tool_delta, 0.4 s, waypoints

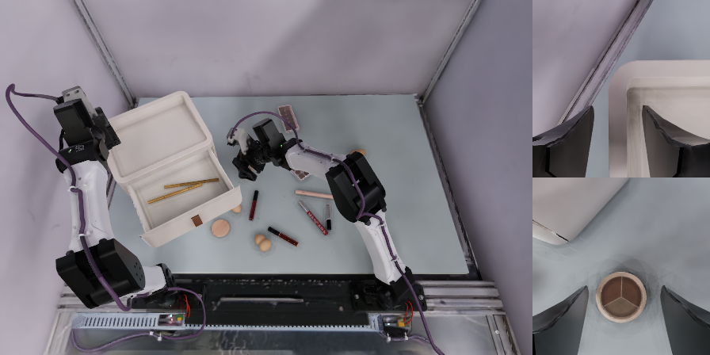R -94 907 587, -74 63 25, 31 -1 95, 67. L -463 678 534, -42 51 75, 87 0 49, 44. Camera 949, -2 86 51, 100 2 0

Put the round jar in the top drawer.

R485499513501498501501 L500500500500500500499
